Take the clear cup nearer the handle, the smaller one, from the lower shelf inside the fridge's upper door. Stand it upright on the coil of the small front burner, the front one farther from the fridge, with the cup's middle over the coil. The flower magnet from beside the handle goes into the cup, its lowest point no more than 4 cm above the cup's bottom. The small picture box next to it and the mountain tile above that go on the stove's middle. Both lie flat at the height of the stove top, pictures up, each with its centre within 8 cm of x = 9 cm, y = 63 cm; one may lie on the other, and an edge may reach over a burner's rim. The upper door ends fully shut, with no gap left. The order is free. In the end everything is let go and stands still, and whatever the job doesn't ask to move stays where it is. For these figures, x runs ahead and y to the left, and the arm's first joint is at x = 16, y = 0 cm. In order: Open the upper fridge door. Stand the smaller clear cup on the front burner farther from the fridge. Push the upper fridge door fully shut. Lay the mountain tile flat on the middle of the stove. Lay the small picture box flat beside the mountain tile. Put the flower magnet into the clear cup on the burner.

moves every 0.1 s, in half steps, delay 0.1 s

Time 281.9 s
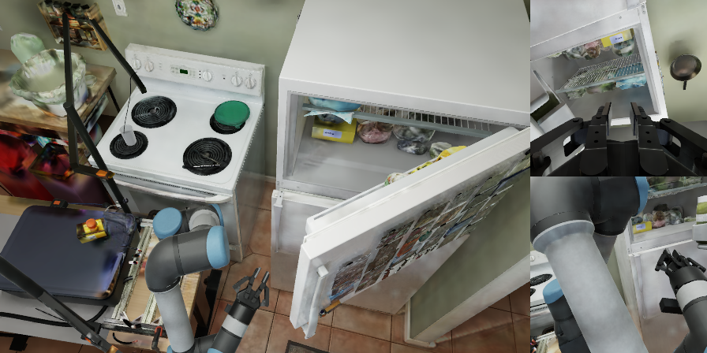C554 R500792366547474584414468539022

R476514419516518501500
R486510449510510502500
R493506470505506502500
R497504484
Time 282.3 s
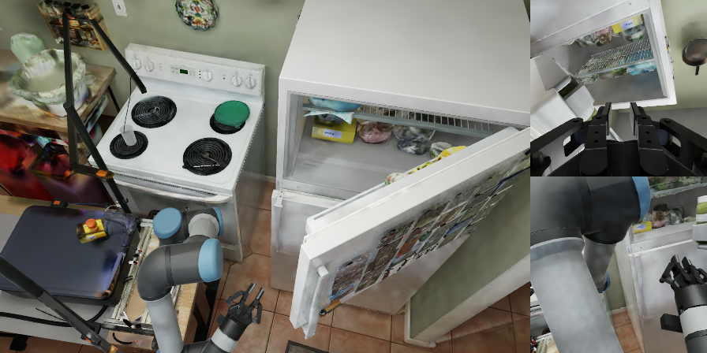C554 R496794356555469578417464544022

R499504489
R501504493
R502504495
R500502496
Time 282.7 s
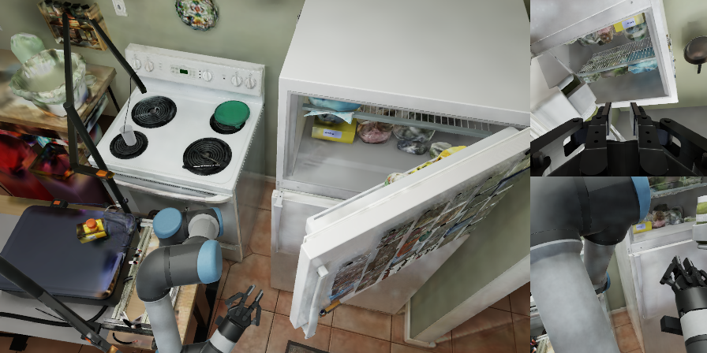C554 R496794354556468577418464544022

hold
hold
hold
hold
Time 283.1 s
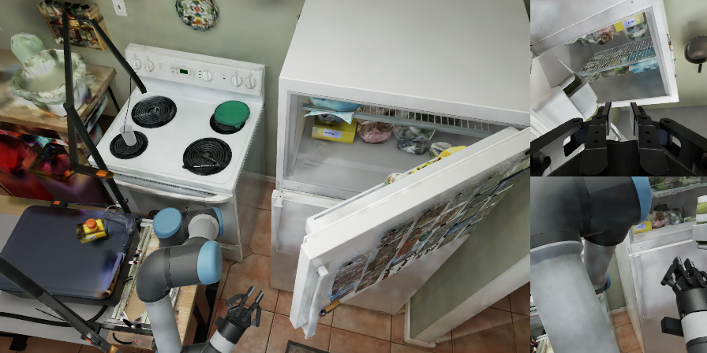C554 R496794354556468577418463544022

R503500497
R509500485497500499500
R518500467493500499500
R531500444490500498500
R546498422485498496500
R561494402480498496500
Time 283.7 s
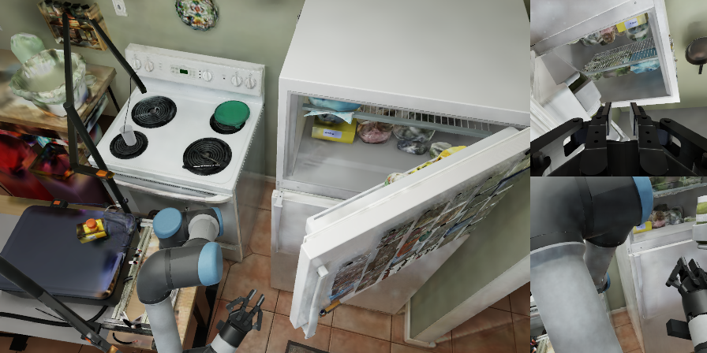C554 R498794350556470577418464545022

R574488387476498496500
R586480377473500495500
R596472374471500494500
R605462375469500494500
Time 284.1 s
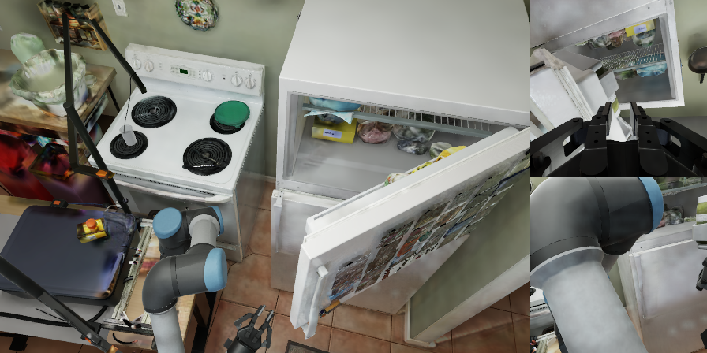C554 R505793336555476580417470548022

R613452382468500493500
R615442392467498491500
R618434406467498491500
R616428422468498488500
